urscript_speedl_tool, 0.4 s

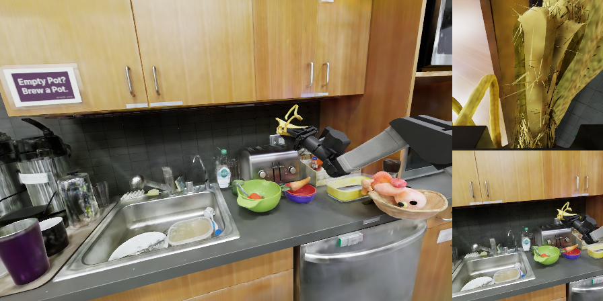R 244 88 700, -47 -53 71, -8 83 56, 30. Camera 409, -2 21 98, 100 8 0

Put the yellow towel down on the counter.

speedl(in_tool([-0.061, -0.029, -0.122, -0.41, 0.06, 0.13]), a=5)
rq_move(255)
